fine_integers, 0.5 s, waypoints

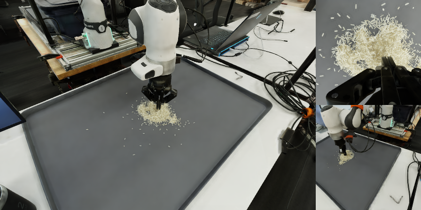R 619 -68 24, 0 0 -100, 77 64 0, 4. Camera 924 -352 454, -52 47 -72, 65 76 3
61854,-6838,2381,13355,28417,62,425

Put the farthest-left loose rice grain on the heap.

61991,-6878,2818,13375,28451,-37,2429
